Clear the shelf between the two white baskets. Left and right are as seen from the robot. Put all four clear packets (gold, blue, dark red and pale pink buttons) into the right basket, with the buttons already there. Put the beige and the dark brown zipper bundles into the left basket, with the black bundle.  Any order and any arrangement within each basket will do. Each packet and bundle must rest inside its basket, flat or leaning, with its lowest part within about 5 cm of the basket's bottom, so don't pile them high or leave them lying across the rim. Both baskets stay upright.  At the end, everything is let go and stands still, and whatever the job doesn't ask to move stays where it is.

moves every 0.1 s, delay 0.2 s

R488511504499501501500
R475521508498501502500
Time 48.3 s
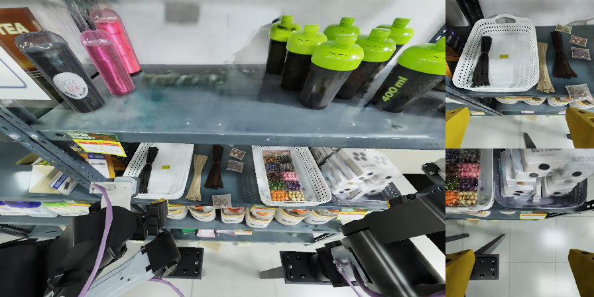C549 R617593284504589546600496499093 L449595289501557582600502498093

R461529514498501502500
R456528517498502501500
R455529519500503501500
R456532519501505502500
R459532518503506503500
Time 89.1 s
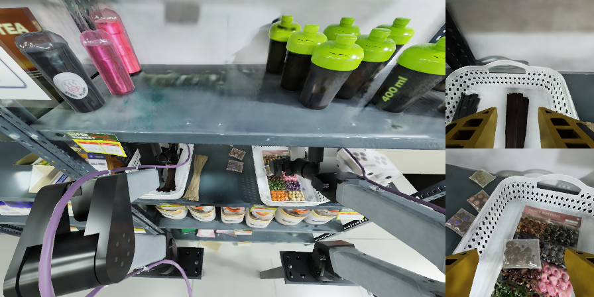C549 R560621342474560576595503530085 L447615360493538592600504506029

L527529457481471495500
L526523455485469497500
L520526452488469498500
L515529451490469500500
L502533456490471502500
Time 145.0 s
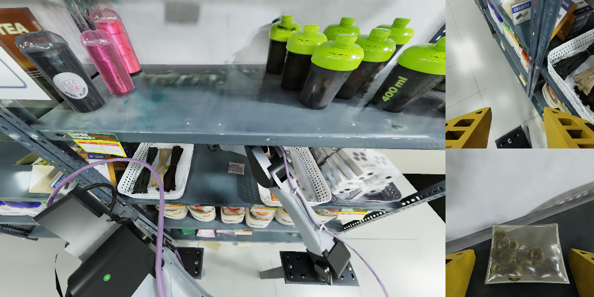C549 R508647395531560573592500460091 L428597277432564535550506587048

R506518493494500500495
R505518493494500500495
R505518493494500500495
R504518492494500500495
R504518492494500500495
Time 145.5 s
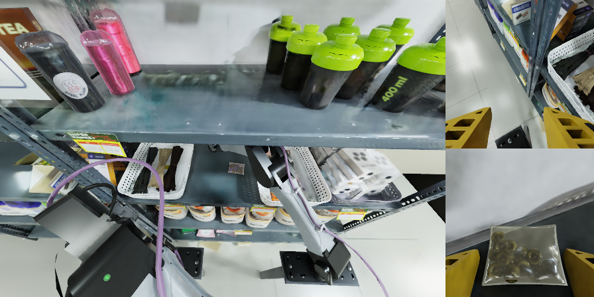C549 R508647395532559574592500460082 L428597277432564535550506587048

R504518492493500500495
R504518492493500500495
R504518492493500500495
R504518492493500500495
R503518492493500500495
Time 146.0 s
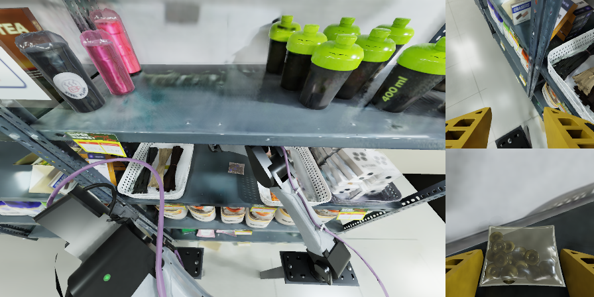C549 R508647396532559574592500460075 L428597277432564535550506587048

R501507489492500499508
R499495486491501499500
R496482482490502498500
R493469480491503497500
R493471484494503498500
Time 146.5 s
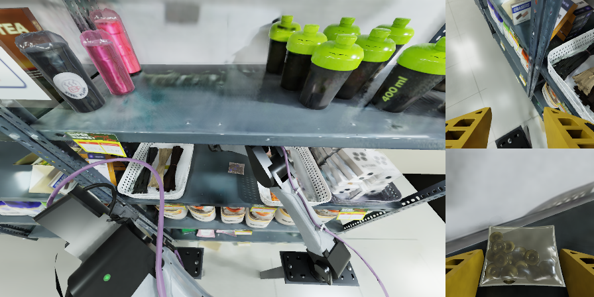C549 R509647395532561572592499460075 L428597277432564535550506587048

R492476490499503500500
R492485492
R492488495502502502500
R490486499504502503500
R489485500505502503500
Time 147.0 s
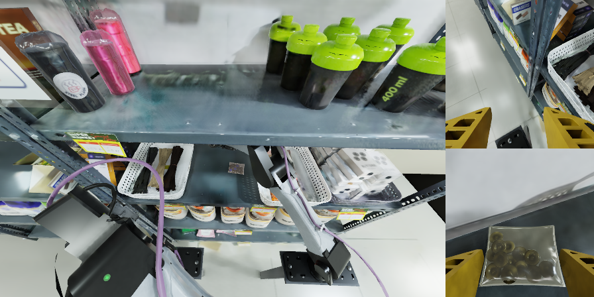C549 R510644390536567565591490459075 L428597277432564535550506587048

R489485501505501503500
R493489501504501502500
R499493501503501500500
R502494503
R503494503
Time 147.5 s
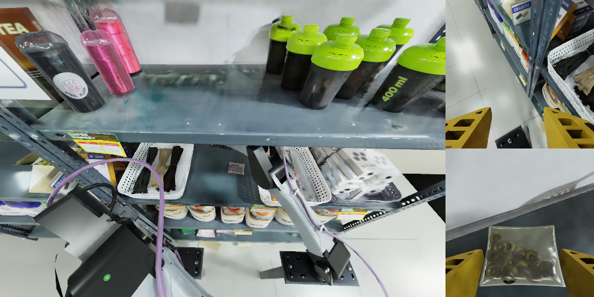C549 R507641389535567566591493459075 L428597277432564535550506587048

R503495503
R502496503
R501496503
R500497502
R500497502
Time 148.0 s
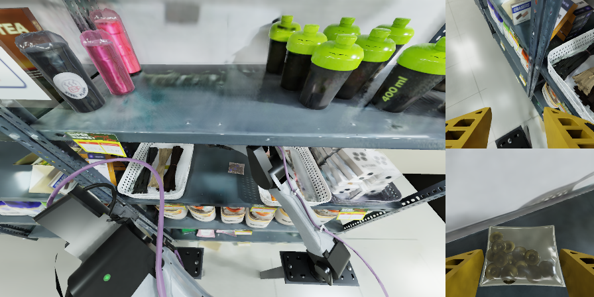C549 R507641390536566566590493458075 L428597277432564535550506587048

R500497502
R499498501
R498497501
R499497501
R499497501
R499498501
R499498501
R499498501
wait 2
R499486499501502499500
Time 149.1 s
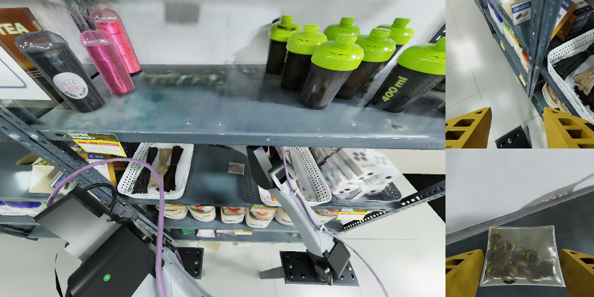C549 R507641390536565567590494458075 L428597277432564535550506587048

R498474498503504498500
R490457489508507496500
R482455477510509494500
R472460458511508492500
R466469446511507491500
R465488434511505488500
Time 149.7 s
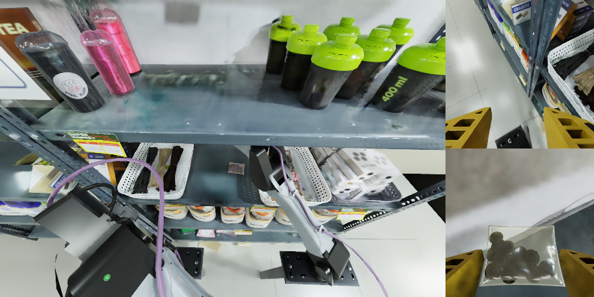C549 R501620391537555575588505453075 L428597277432564535550506587048

R465498431513504486500
R469510428515502484500
R471513427518500484500
R485517434516498485500
R496505443515497490500
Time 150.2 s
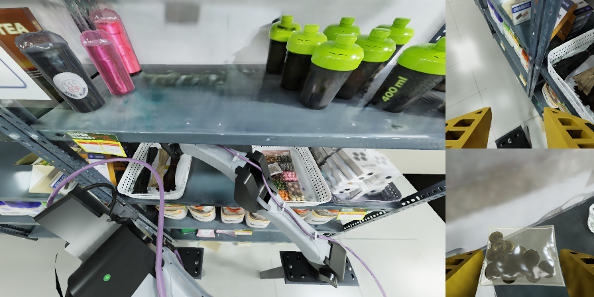C549 R481609366539536585589510455075 L428597277432564535550506587048

R513495457511498495500
R520482470510499503500
R529480477507499505500
R531486478504499505500
R534494479502498505500
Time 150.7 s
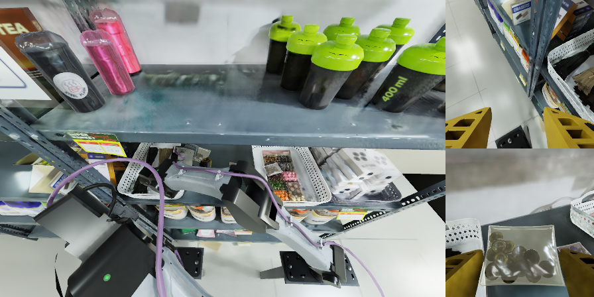C549 R480615344537522590592502461075 L428597277432564535550506587048

R534500479501498504500
R542505482499499503500
R546505488496500504500
R556508493494501504500
R563509498492502504500
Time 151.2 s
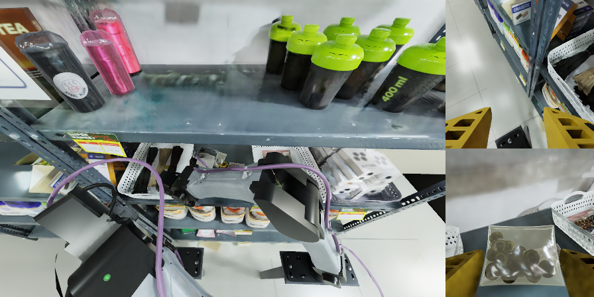C549 R496613337536521591592508462075 L428597277432564535550506587048

R572512504490504504500
R573514507489504504500
R573517509488504504500
R571518510488504504500
R570522510487504504500
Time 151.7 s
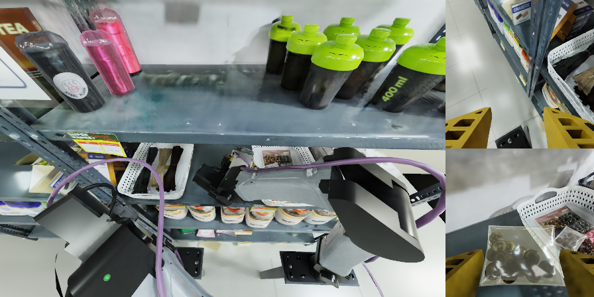C549 R525614336540531586589509455075 L428597277432564535550506587048

R568525509487503504500
R567532507487502504500
R564537505487501504500
R557543503487500504500
R549547503487499504500
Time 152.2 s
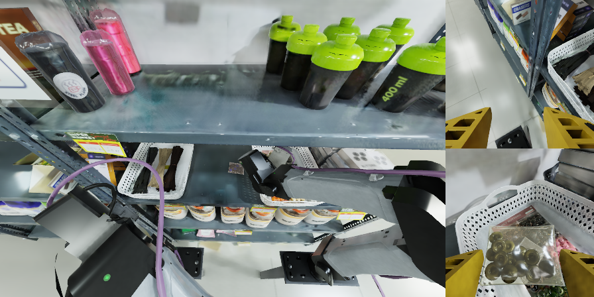C549 R558621340550543575581508442075 L428597277432564535550506587048

R531544503490496504500
R517542503492494504500
R503536502493492504500
R498530501495493505500
R496520501497494504500
